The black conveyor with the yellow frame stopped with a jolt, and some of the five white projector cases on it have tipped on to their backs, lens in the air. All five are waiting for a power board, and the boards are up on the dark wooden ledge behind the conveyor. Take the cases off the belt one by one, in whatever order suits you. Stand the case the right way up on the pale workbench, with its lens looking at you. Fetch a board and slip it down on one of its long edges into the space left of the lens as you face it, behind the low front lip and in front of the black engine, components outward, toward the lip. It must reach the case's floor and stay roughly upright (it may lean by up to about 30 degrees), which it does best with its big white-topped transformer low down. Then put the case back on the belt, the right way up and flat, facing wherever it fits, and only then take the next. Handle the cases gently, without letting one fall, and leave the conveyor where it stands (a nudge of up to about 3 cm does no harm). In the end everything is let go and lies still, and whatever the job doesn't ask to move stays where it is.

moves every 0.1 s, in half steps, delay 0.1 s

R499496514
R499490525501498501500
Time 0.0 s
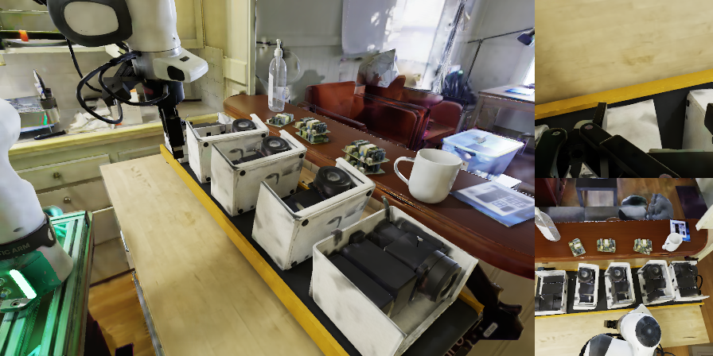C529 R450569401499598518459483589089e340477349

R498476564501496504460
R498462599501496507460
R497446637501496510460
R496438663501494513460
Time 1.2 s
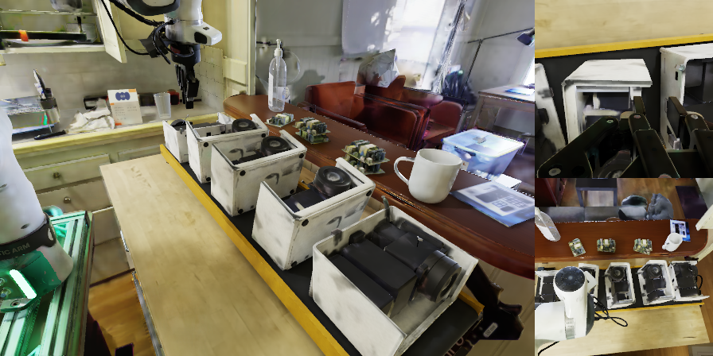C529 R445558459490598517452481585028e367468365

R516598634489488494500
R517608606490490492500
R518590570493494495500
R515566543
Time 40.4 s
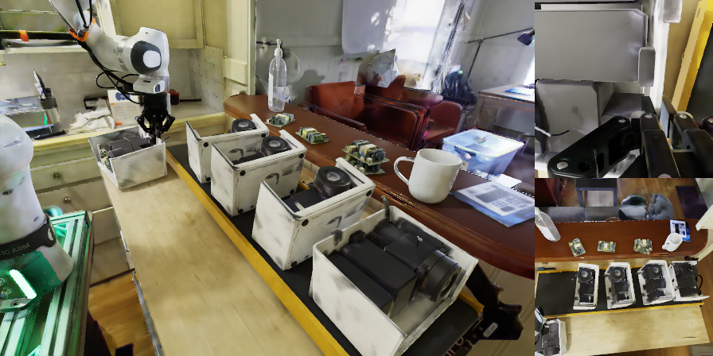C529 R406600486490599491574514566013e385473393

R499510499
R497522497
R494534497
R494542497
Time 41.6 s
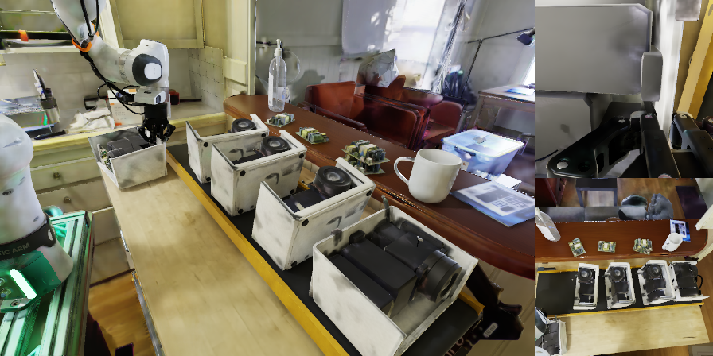C529 R406608485490599491574514566013e387474396

hold
hold
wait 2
R501500499500500500488
R501500499500500500488
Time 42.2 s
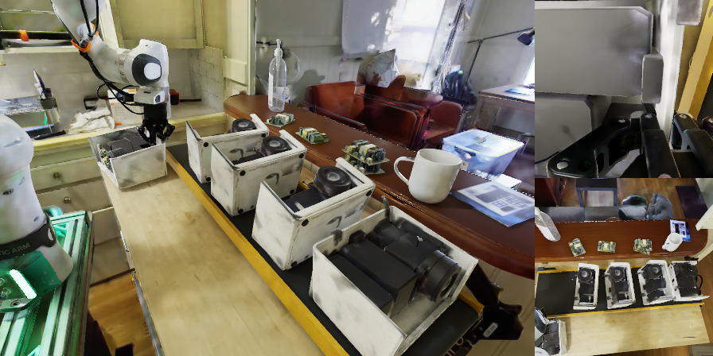C529 R406608485490599491574513566012e387474396

R501500499500500500489
R501500499500500500493
R501500499500500500493
R501498499500500500493
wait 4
R501480499499500501493
R501462499497500503493
R503426500496500504493
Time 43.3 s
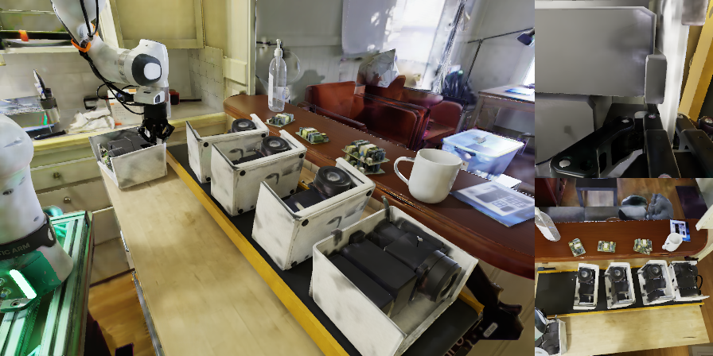C529 R406608485490599491574514566008e386474396

R506392503494500505493
R519362512497500506493
R530346521
R548344535500494506493
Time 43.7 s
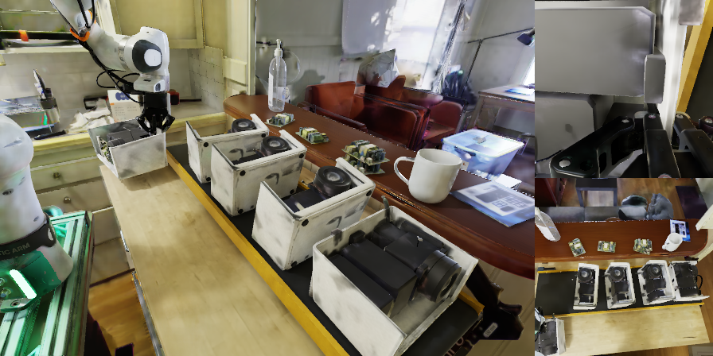C529 R407597486490599488574515565008e385473393

R560346548498488507493
R569372567498470507493
R575398583498454507493
R576434599498438507493
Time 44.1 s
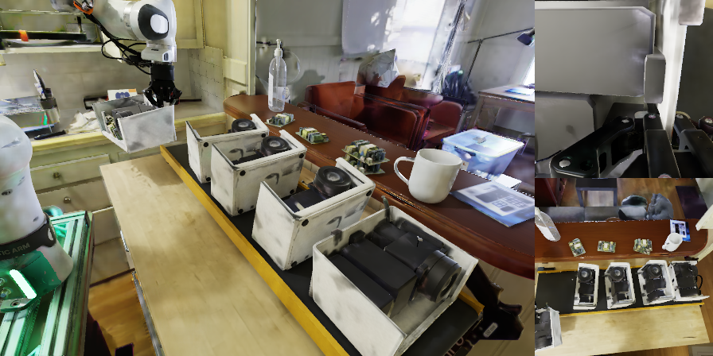C529 R415577492492599489570514570008e385473392

R574460609495426507493
R569478613494420508493
R562486614494416508493
R552492609494416508493
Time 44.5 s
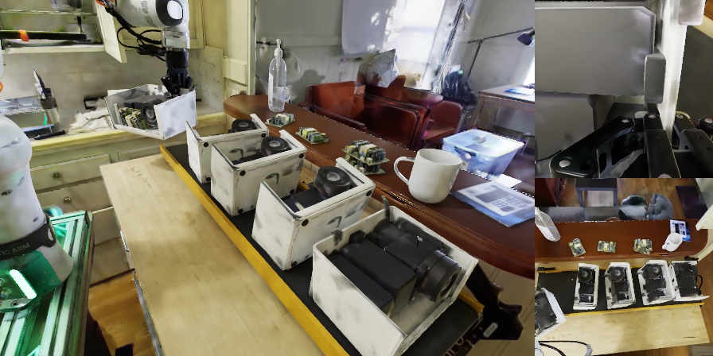C529 R426571505497599486542514590008e391478402

R546496604494414508493
R539502594495414507493
R536508588495414507493
R533518575494416505493
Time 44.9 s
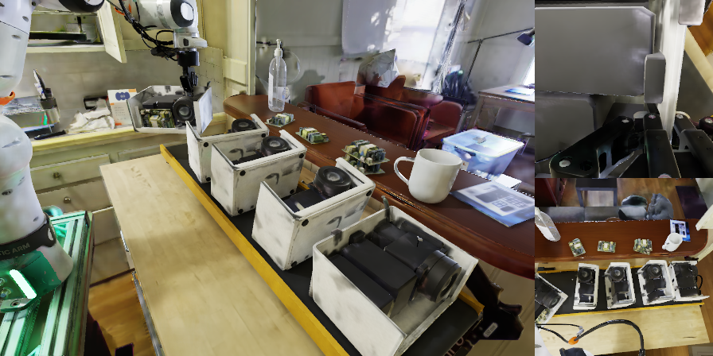C529 R433572519502599485502515599008e397488415

R531524567494418505493
R525530555496426504493
R522534545496434504493
R518538535498448504493
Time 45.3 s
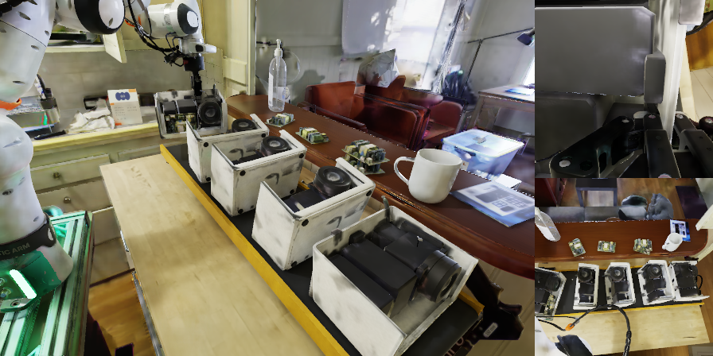C529 R437578528507599485466517592008e400496422

R515542529498458504493
R510544520500470503493
R508546515503480503493
R507530510503486503493
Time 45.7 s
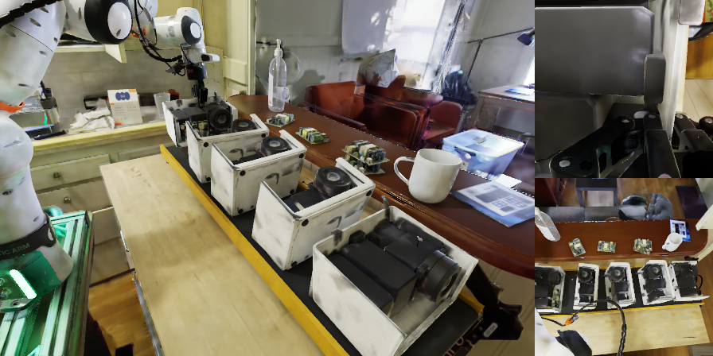C529 R439586531509599486450517585008e402500425

R506512503501490501493
R506496497500492503493
R504488496500492503493
R504486496500492503493
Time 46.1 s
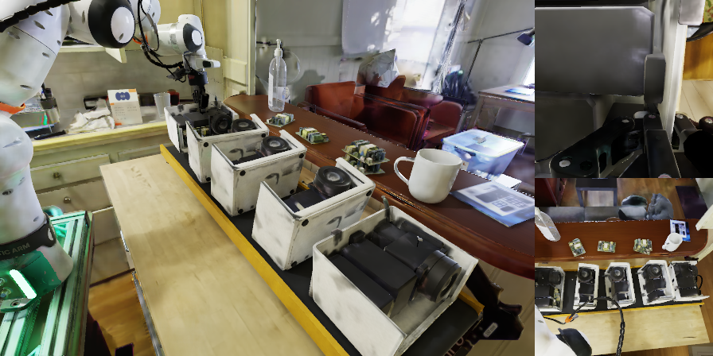C529 R439590532509599487448516584008e403502426

R503486497500494503493
R503496497
R500504497
R499518499
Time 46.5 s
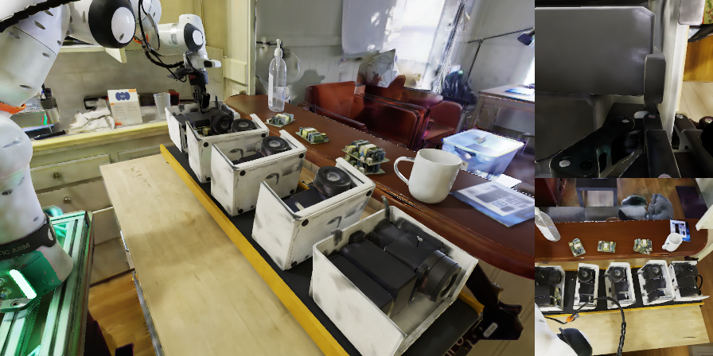C529 R440590532508599487446515583008e403502426

R497530500
R497540500
R497544500501500501493
R500542500
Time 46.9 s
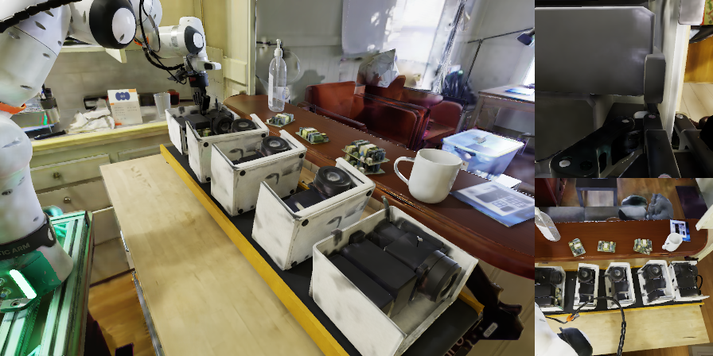C529 R439593532508599487445515582008e403502426

R501538499
R501534499
R501532499503500500493
R500528500
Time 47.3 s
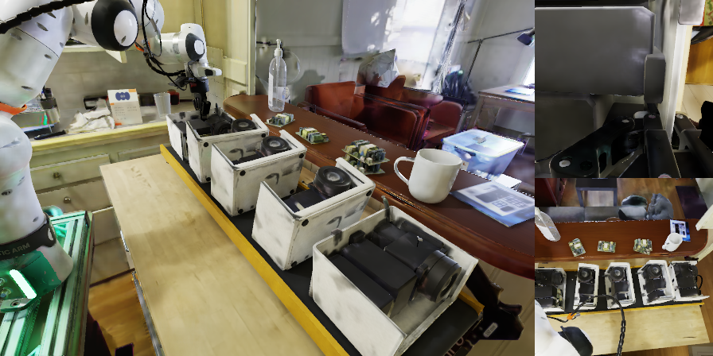C529 R439598532507599488445514582008e404503426

R501528499
R501528499
R501528499
R501528499
R501528499
R501528499
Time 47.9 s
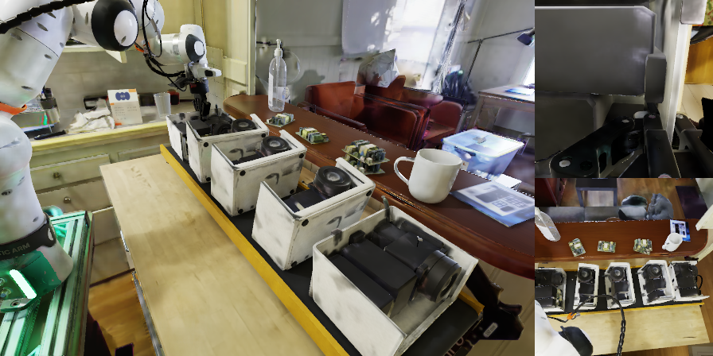C529 R439598532507599488445514582008e404503426

R501528499
R500528497
R500528497
R501514499500500500521
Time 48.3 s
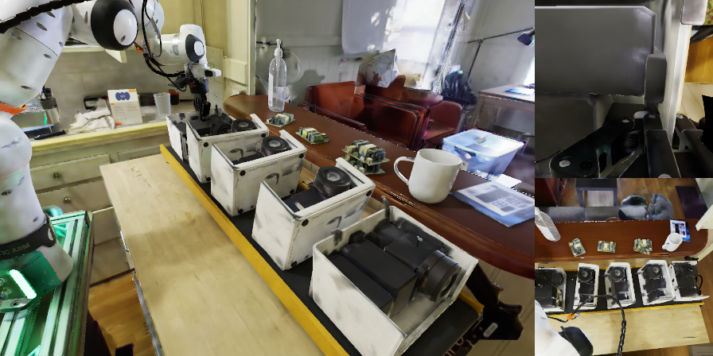C529 R439598532507599489445513582008e404503426

R500500500500500500521
R499488501500500500520
R499476501499500501510
R496450504
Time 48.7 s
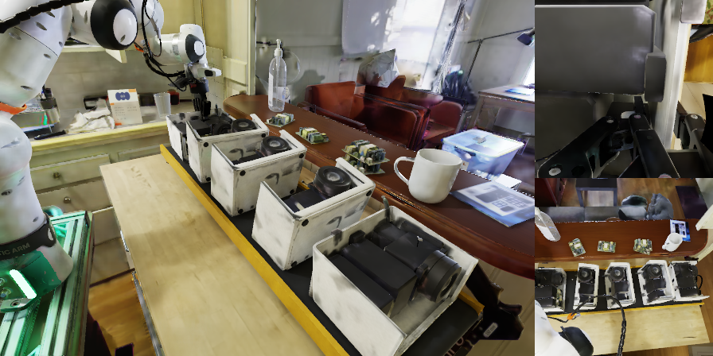C529 R439597533508599489445513582029e404503426

R493426504
R490400495503500506500
R489384488508500509500
R493368466519500515500
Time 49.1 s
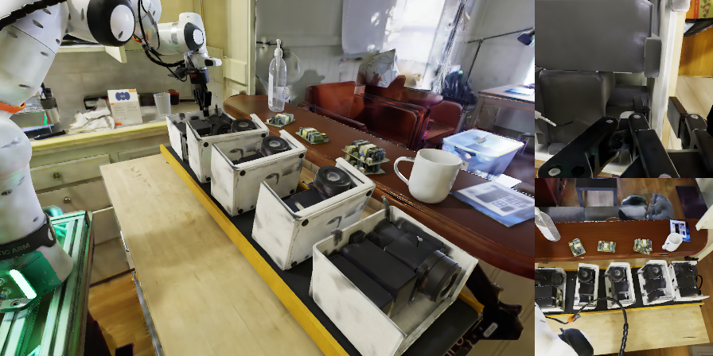C529 R441587534509599492445512582029e403500424

R500358443526502520500
R515368406527502521512
R526382380525504518512
R537408353518506516510
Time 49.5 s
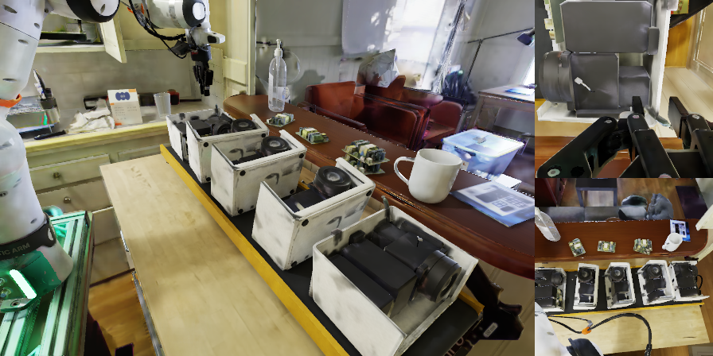C529 R444565529502600505444497583035e402488412

R544426339513508515500
R545446335512508513500
R548456335511508512500
R551474338511506512500
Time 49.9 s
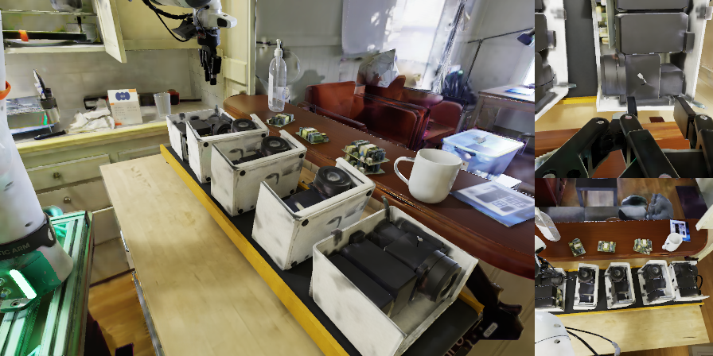C529 R454551507496599512447488584040e397477395

R551486341509506510500
R550506347509506510500
R552520351509506510500
R553542355508504509500
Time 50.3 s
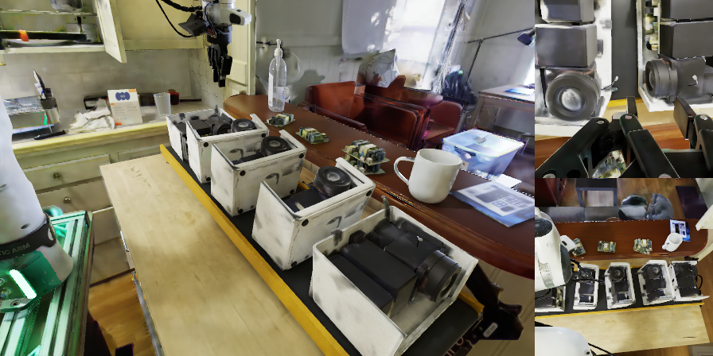C529 R465549484493599515450484585040e391471383

R553558358508502509500
R554574363508502509500
R554580365508502509500
R542584395507502507500
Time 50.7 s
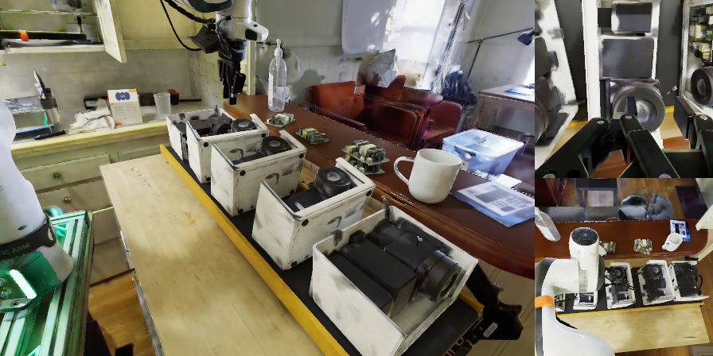C529 R475557461490598516451481585040e388470377

R528586424507502505500
R509572468507502505500
R496560498506502503500
R494536514506502503500
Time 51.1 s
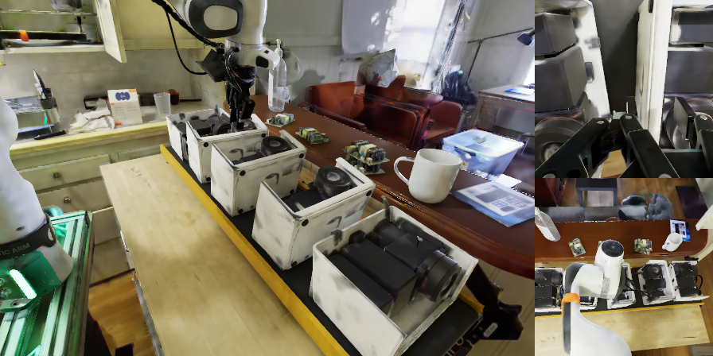C529 R480569447488598516452480585040e389470376

R496518517506502503500
R498508518506502503500
R499502520507502502500
R499502520507502502500
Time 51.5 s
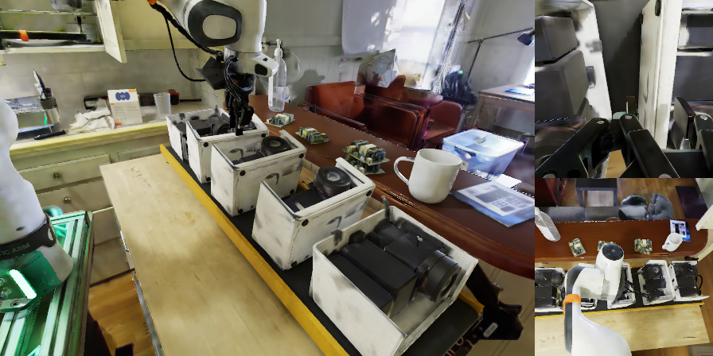C529 R480572446488598516452480586040e390470376

R498504518506502503500
R498504515
R501504510
R503502506
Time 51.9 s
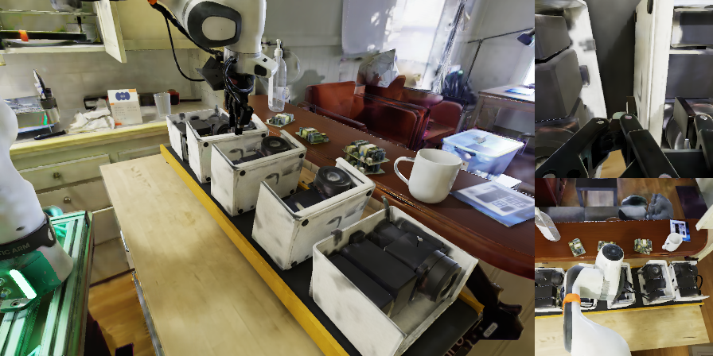C529 R479573448488598518453478585040e390470376

R504500502
R504498502
R504498502
R503498500
R503498500
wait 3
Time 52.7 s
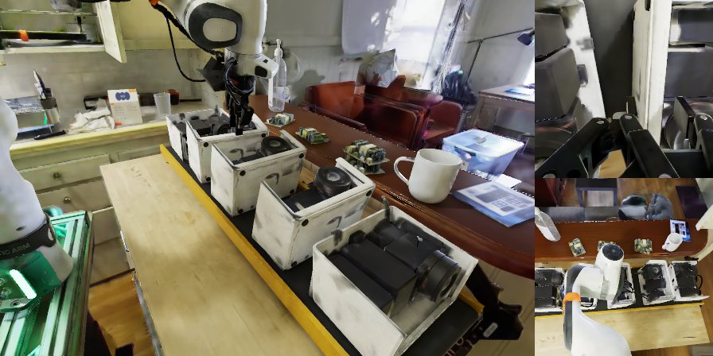C529 R480573449488597519453478585040e391470376

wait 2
R499514501
R498528507
R495546510
R495558512
R492560510
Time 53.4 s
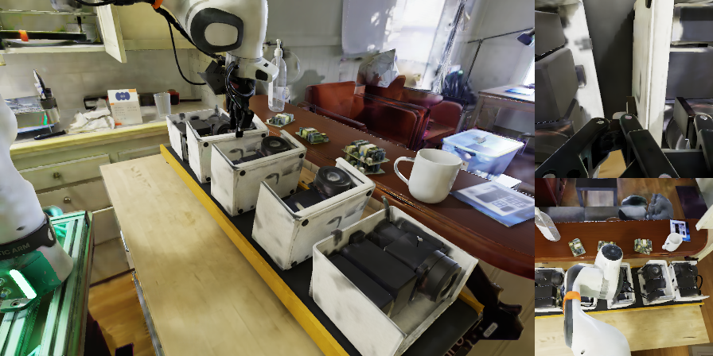C529 R480576450487597518453478585040e392471377

R491556508
R491540505
R491526502
R493514501
